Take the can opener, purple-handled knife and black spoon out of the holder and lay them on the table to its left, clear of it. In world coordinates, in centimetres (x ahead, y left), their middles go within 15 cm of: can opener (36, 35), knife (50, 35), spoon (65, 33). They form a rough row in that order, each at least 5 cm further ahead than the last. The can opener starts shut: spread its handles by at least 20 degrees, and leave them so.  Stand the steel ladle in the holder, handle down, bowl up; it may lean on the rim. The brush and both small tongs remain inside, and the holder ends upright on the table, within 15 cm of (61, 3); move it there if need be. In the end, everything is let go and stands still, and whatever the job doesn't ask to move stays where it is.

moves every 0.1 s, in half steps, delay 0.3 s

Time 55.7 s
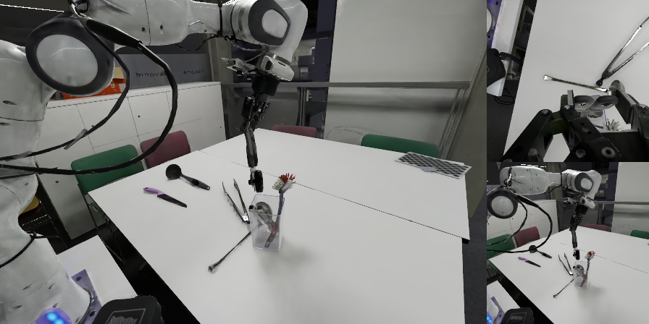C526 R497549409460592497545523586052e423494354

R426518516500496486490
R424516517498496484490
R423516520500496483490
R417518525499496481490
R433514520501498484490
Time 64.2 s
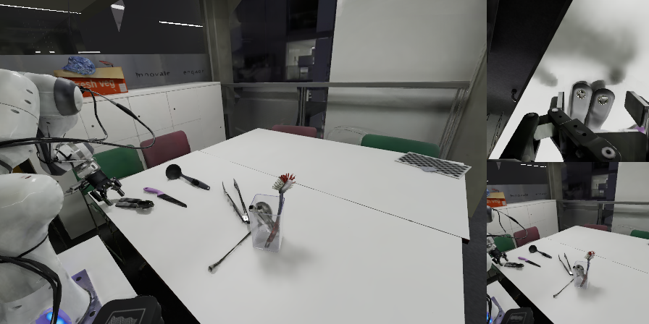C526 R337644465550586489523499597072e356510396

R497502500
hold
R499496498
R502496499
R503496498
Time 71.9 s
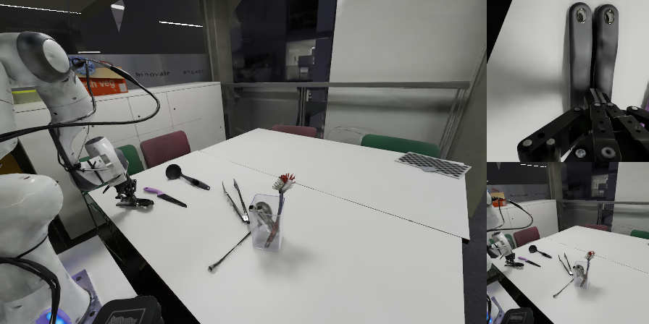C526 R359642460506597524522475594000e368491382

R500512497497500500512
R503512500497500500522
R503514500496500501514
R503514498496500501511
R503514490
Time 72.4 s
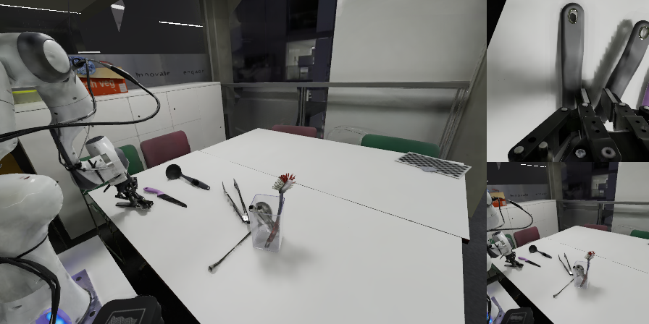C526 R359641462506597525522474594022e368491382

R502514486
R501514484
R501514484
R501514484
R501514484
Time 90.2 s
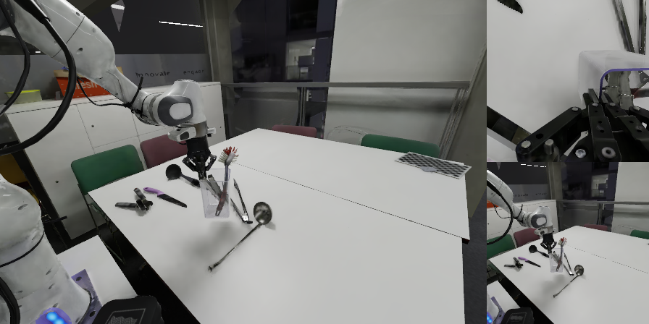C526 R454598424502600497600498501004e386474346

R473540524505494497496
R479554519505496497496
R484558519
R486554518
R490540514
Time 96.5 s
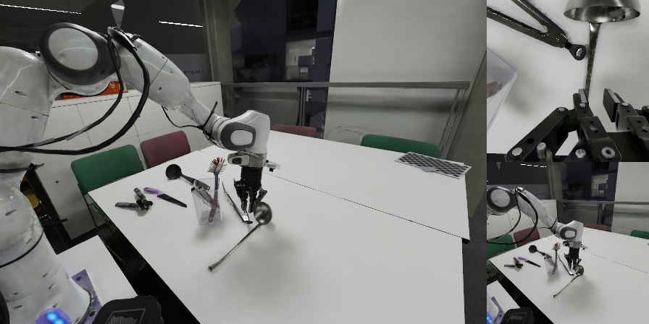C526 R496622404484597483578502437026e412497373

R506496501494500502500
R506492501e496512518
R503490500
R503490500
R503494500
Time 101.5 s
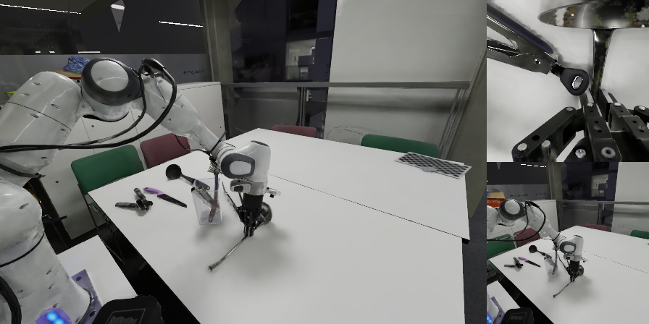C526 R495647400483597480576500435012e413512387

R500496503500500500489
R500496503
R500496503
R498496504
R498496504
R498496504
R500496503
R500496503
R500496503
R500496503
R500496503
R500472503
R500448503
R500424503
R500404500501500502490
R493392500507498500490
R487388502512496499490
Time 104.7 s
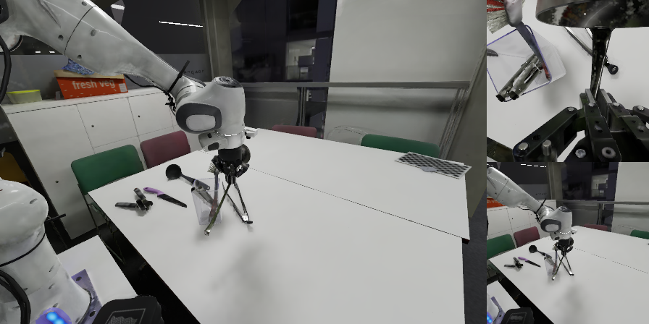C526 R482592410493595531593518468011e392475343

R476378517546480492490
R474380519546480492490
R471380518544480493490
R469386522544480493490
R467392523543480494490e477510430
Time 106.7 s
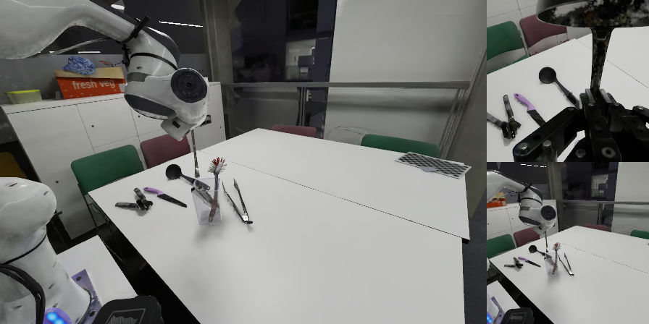C526 R449548435475544586597505526010e385477303

R511480519510502497490
R513478518510502497490
R513478518512502499490
R516478516509502499490
R520480511507502500490
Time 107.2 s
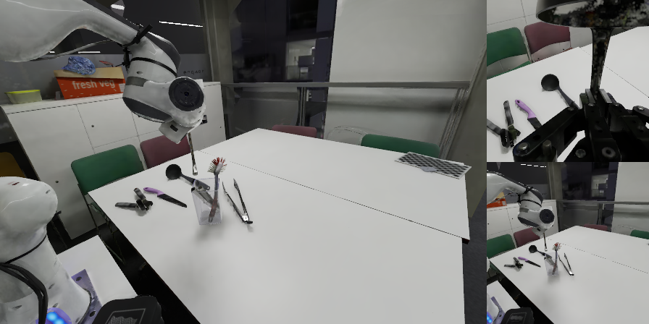C526 R445548438473540588596502529010e386477304

R525478507507504500490
R526478506507504500490
R528478505506504498490
R526478506504504499490
R525478507504504499490
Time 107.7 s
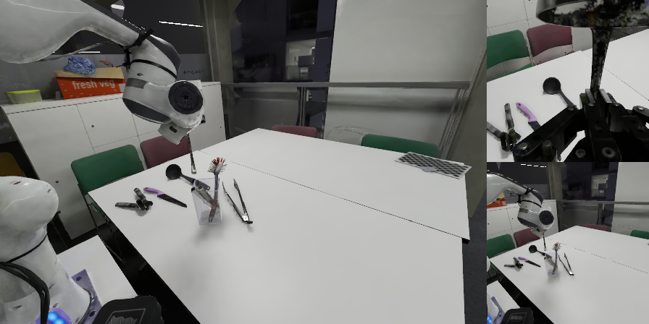C526 R443548440472538588595501530010e387477304

R519480506
R512488506
R505496504
hold
R500504500
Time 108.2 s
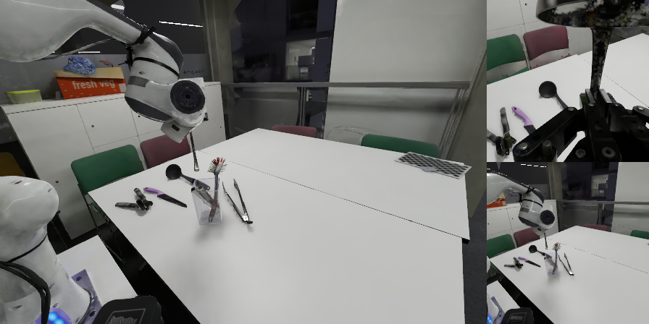C526 R446545440474536590596500528010e387477304

R500506500
R500506500
R500504500
R500504500
hold
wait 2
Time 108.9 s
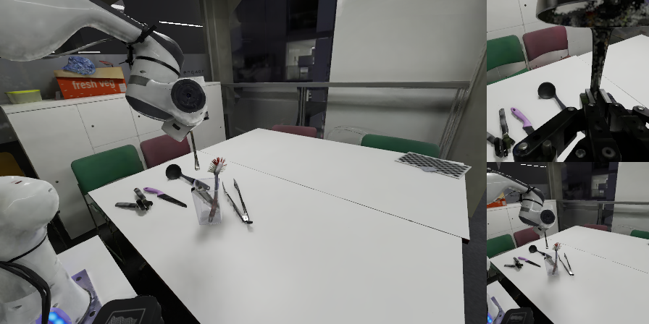C526 R447545441474536590596500528010e387477304

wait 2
R500530500
R500560500
R498578501497500500490
R496594501
R494598502494498499490
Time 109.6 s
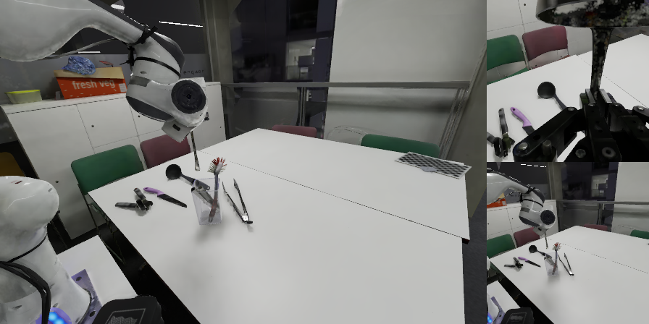C526 R447546441474536590596500528010e388477305

R494590502
R493592500496496498490
R493594500
R493580500497496500490
R493584500494496499490
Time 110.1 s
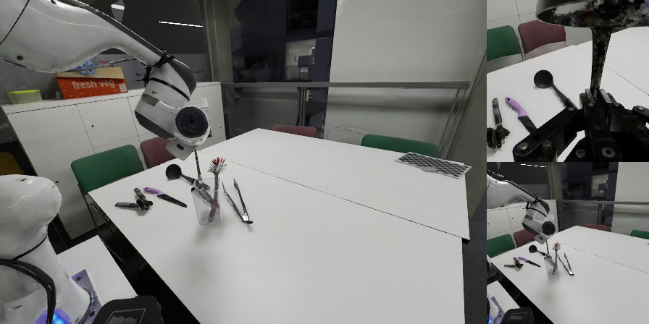C526 R447562441476538589596500526010e391475314

R491590501494496499490
R494576502
R495582503493498497490
R495582503490498497490
R498566504492498496490
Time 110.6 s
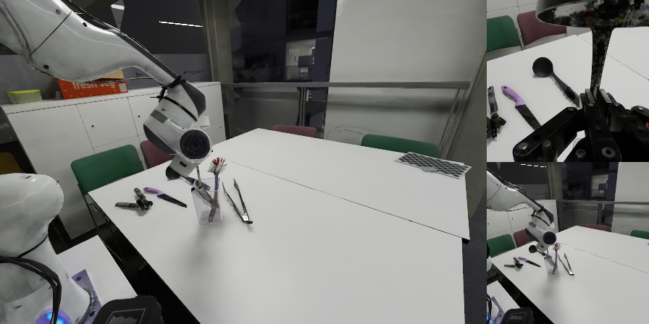C526 R447577441475539588596500527010e392474329

R498560504490496497490
R499552506492496499490
R497546507492498499490
R496536505494498499490e495512548
R493532505
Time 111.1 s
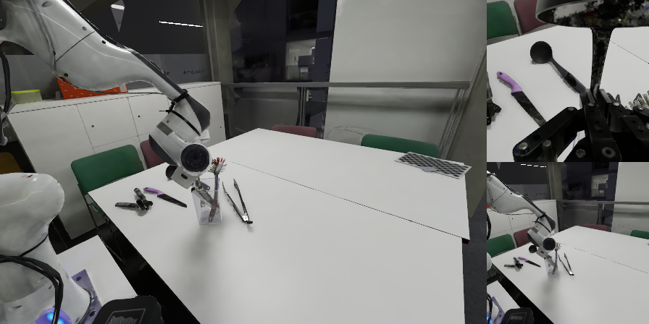C526 R446590442476544587596500527010e389475346

R493526505496498501490
R497522500
R497520500497498500490
R497520500
R497522500498498501490
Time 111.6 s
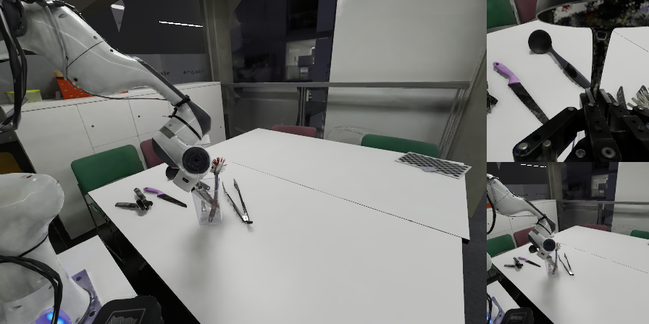C526 R445596443476548584596499527010e387477354

R497518500
R497512500
R498506497
R498502497
R498502497
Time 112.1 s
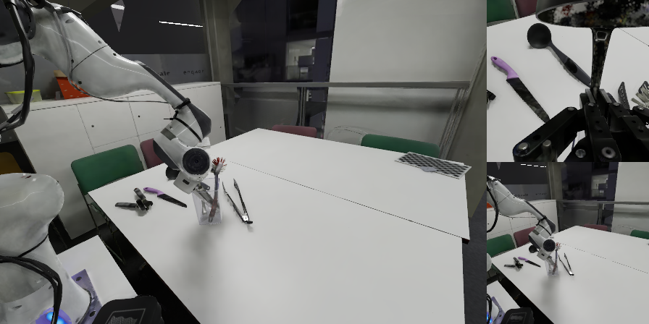C526 R445599444477550583596499528010e386478358

R497502495
R498502497
R498502497
R496502498
R494504499
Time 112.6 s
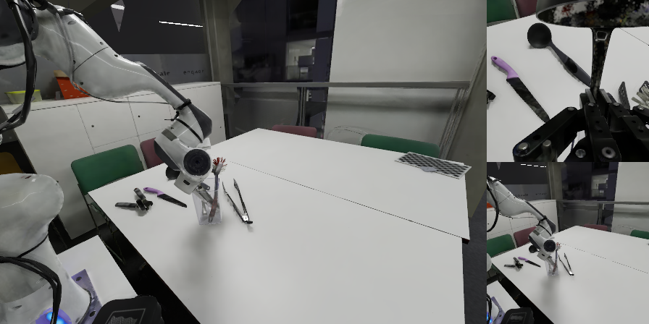C526 R445599444476550583596499528010e386479359

R494504499
R496504498
R498502497
R498502497
R498502497
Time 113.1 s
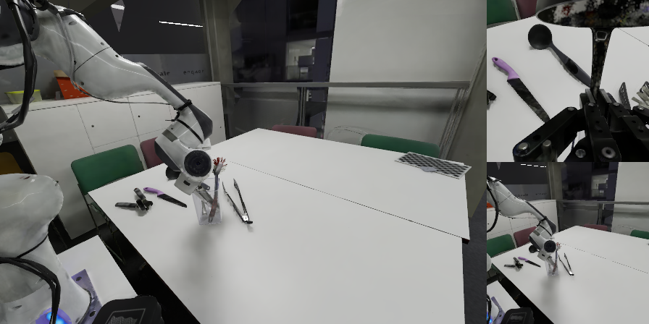C526 R445599444476549584596500528010e387479359

R498508497
R499512496
R499512496
R499512496
R499512496497502500514
R498512497497502500514
R498512497497502500514
R502506499497502500505
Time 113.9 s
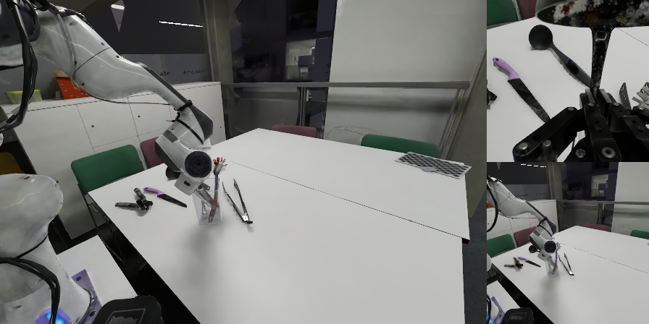C526 R445599444475549584596500529010e387479360

R509480479
R515458455
R519438430
R516420412
R512400399508502504500
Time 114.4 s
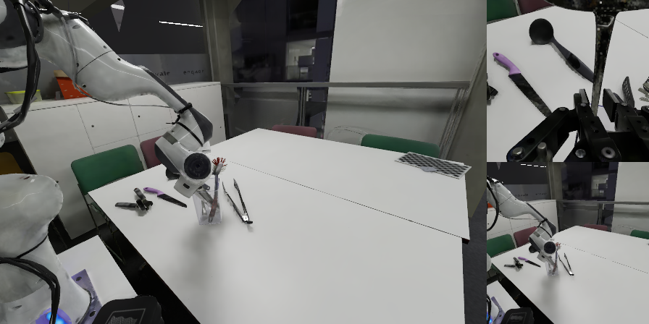C526 R445602442475551582596500528024e387479359

R509388388509502506500
R509378381513502505500
R511372377516504506500
R503396414517504503500
R495426455514504502500
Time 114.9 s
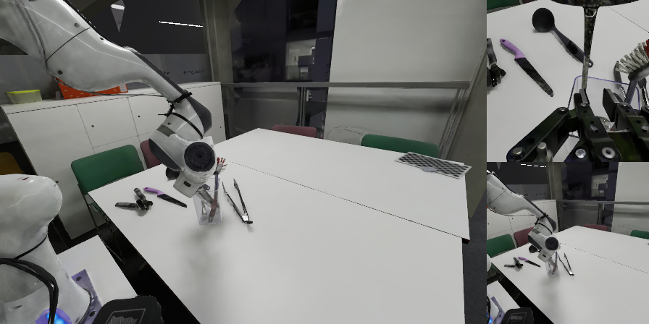C526 R451594424475556579595500530024e390474336

R488460486508502501500
R484486502
R490498503
R493498500
R497496500
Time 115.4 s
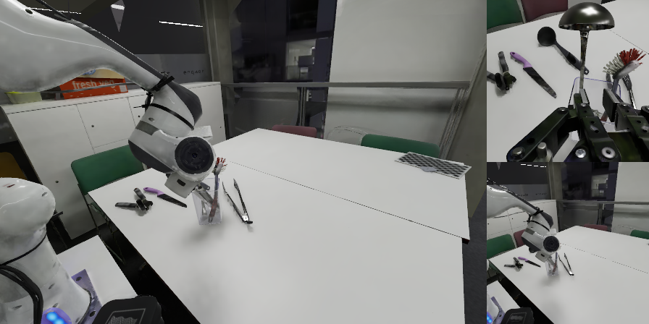C526 R453580411476549584596499528024e387476307

R500492500
R500492500
R500494500
hold
hold
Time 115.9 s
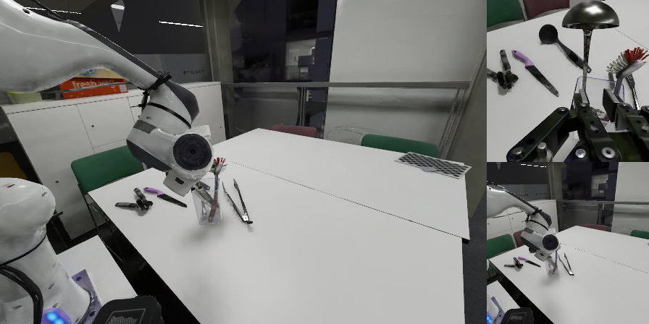C526 R452580411476550583596500528024e387476306

hold
R502504499
R502504499
hold
hold
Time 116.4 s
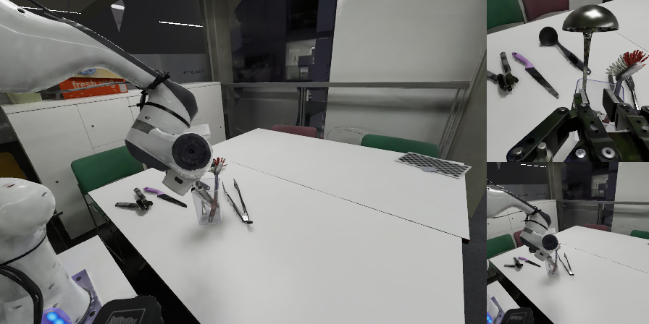C526 R451579411476549583596500528024e387477304

hold
hold
hold
hold
hold
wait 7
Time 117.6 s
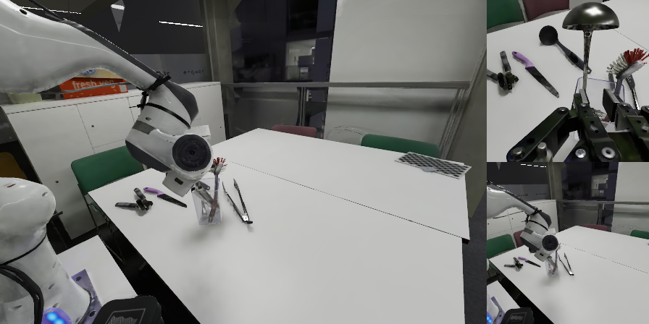C526 R452580411475550583596500528024e387477305

done
